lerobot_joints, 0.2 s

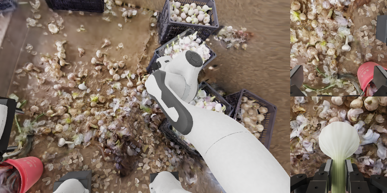R joints -1 6 5 -127 15 135 -74, 545 -191 355, 3 20 -98, 38 -91 -17, 15. L joints 1 -39 0 -128 1 87 46, 325 266 630, -3 2 -100, -100 1 3, 85. Camera 307 -27 1067, 24 -14 -96, -4 -99 14
{"right_j1.pos": -1.5, "right_j2.pos": 5.9, "right_j3.pos": 5.4, "right_j4.pos": -127.3, "right_j5.pos": 15.0, "right_j6.pos": 134.8, "right_j7.pos": -74.2, "right_grip.pos": 17, "left_j1.pos": 0.7, "left_j2.pos": -39.4, "left_j3.pos": 0.2, "left_j4.pos": -128.4, "left_j5.pos": 0.9, "left_j6.pos": 87.1, "left_j7.pos": 46.0, "left_grip.pos": 100}

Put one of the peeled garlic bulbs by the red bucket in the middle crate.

{"right_j1.pos": -3.9, "right_j2.pos": 8.8, "right_j3.pos": 3.7, "right_j4.pos": -121.6, "right_j5.pos": 14.7, "right_j6.pos": 132.6, "right_j7.pos": -80.2, "right_grip.pos": 0, "left_j1.pos": 0.7, "left_j2.pos": -39.4, "left_j3.pos": 0.2, "left_j4.pos": -128.4, "left_j5.pos": 0.9, "left_j6.pos": 87.1, "left_j7.pos": 46.0, "left_grip.pos": 100}
